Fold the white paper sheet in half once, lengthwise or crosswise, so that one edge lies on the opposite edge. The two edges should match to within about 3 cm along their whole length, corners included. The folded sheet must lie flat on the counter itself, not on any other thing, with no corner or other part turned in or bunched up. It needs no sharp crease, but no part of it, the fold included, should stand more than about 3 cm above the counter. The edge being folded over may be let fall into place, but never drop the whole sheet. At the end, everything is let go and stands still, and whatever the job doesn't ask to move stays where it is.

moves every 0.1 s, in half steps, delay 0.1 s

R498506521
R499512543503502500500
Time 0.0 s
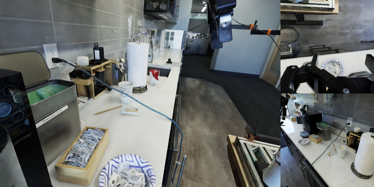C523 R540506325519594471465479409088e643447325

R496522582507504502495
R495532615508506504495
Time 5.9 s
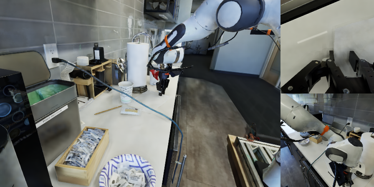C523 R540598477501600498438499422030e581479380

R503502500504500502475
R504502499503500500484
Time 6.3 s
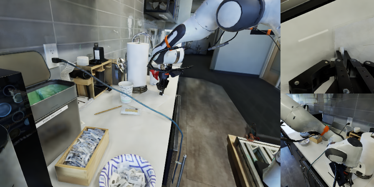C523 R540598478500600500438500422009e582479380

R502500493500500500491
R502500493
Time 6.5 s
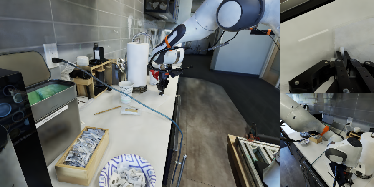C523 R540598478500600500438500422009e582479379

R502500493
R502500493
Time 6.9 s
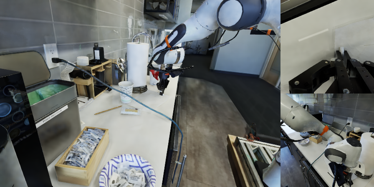C523 R540598478500600500438500422009e582478379

hold
hold
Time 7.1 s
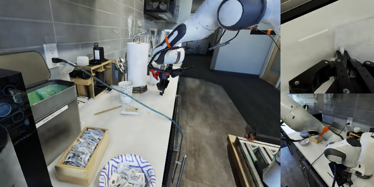C523 R540598477500600500438500422009e582478379

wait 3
R500482500
R500464497499496498492
R502428499
R506392501502494499492
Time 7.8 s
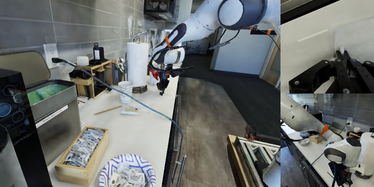C523 R540597477500600499438499421009e582478379

R507364502502492499492
R507350500502492499492
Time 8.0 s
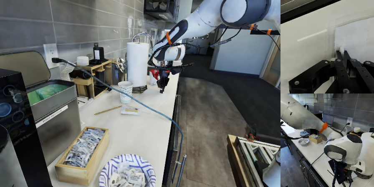C523 R540591476500600499440499420009e584475377

R496362478502492499492
R484378457502492499492
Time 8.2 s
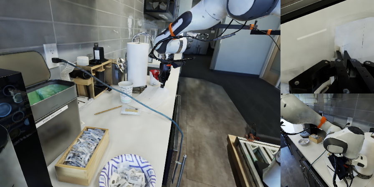C523 R540581476499600499441499419009e586471375

R466408433502492496492
R456432413502494496492
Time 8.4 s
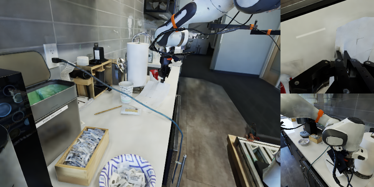C523 R538573472499600499444498417009e588467371

R451460402502498496492
R448476399502500496492
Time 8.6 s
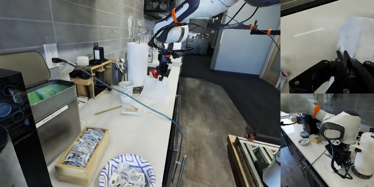C523 R533569466499600499447498415009e589464367

R451498402503500498492
R450512411504500499492
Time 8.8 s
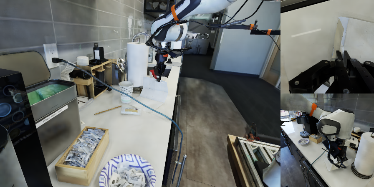C523 R529568457500600497449498414009e589461363

R451532419507500500492
R451546427507500500492
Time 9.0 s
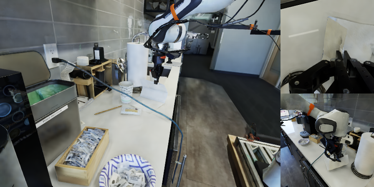C523 R524570449500600497451497413009e589460360

R457562437507500500492
R459574448507500500492
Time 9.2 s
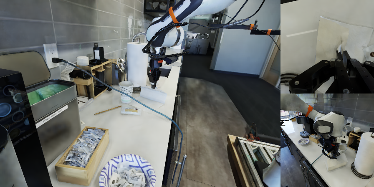C523 R520575441501600497452498412009e588459358

R469576468508502501492
R472576486508502501492
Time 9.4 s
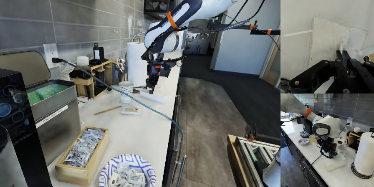C523 R518580435501600497454498411009e587460357

R480566503506504501492
R481556511506504501492
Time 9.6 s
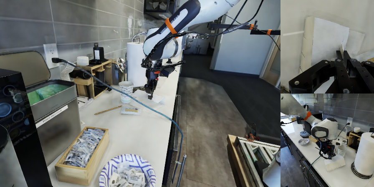C523 R517586432501600498456498410009e585461357

R481538519504506502492
R481526521505506504492
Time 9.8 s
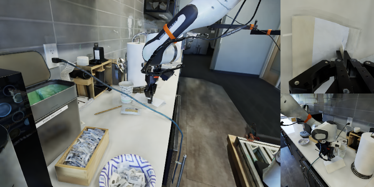C523 R517591431502600498457499410009e584462358

R480512524505508504492
R480504524504508505492
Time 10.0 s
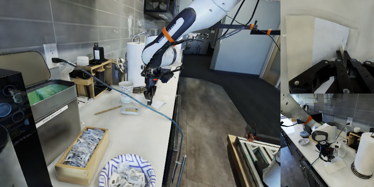C523 R516593430502600498457499410009e583463358

R483498525504508505492
R482496526504508505492
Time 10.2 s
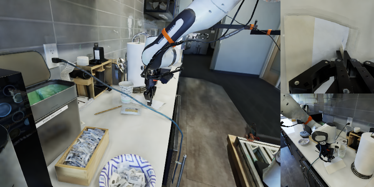C523 R516594430502600498457499410009e582463358

R483496525504508505492
R483496525504508505492
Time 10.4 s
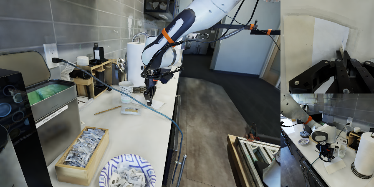C523 R516594430502600498457499410009e582463358

R485498523504506502492
R490498520
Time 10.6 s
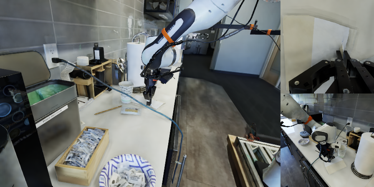C523 R515594431501600499455499410009e582463358

R492500516
R498502511
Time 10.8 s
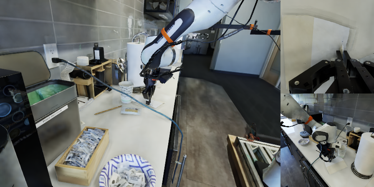C523 R514593432500600500454500411009e582464359

R502502506
hold
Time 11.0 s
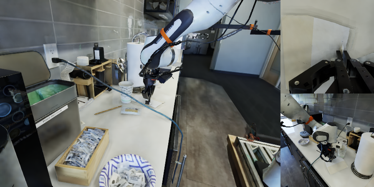C523 R514594433500600500454500411009e581464359

hold
R502498496
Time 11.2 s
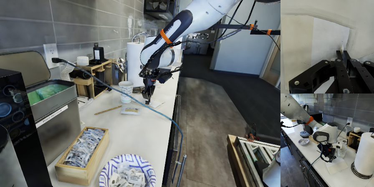C523 R514594434500600500454500411009e581464359

R502496496
R502496496
R502498496
R502498496
R502498496
R502496496
R502496496500500500525
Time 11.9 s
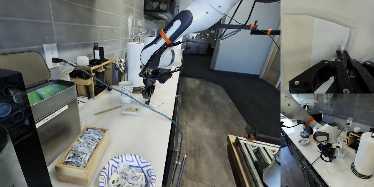C523 R514594434500600500454500411009e581464359

R502494496500500500525
R502492496500500500524
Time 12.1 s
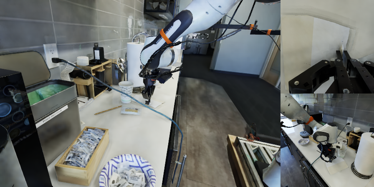C523 R514594434500600500454500411014e581464359

R502488496500500500515
R503464498500500500506
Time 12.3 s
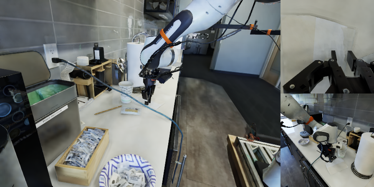C523 R514594434500600500454500411031e581464359

R504442499
R509408506
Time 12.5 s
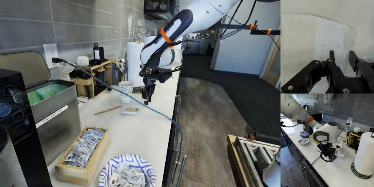C523 R514592434500600500454500411034e582464359

R513384511
R523372521
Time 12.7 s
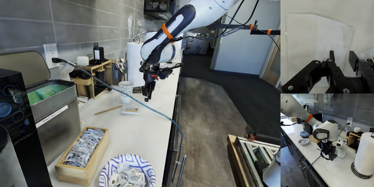C523 R514587435500600500454500411034e584462358

R528370529
R524410520
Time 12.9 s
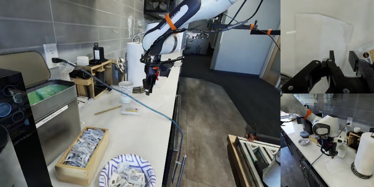C523 R515577437500600500454500411034e587459356

R515450511
R508486501
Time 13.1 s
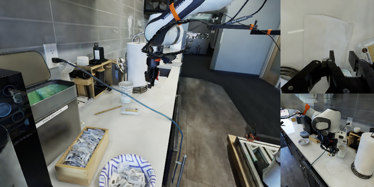C523 R517568439500600501453500412034e591457355

R504504499
R504508499
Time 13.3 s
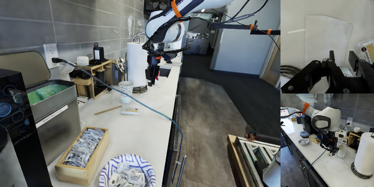C523 R517568439500600501453500412034e591457355

R503506500
R503506500
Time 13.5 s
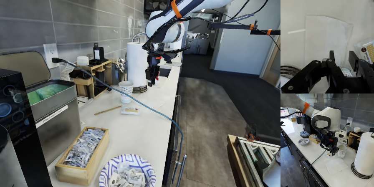C523 R517568438500600500453500412034e591457355

R501506502
hold
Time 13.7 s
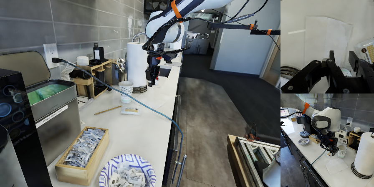C523 R518568438500600500453500412034e591457355

hold
hold
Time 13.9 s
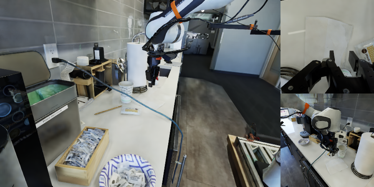C523 R518569438501600500453500412034e591457355

hold
hold
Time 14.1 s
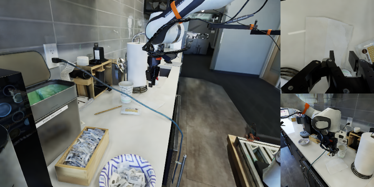C523 R518569438501600500453500412034e591457355

hold
hold
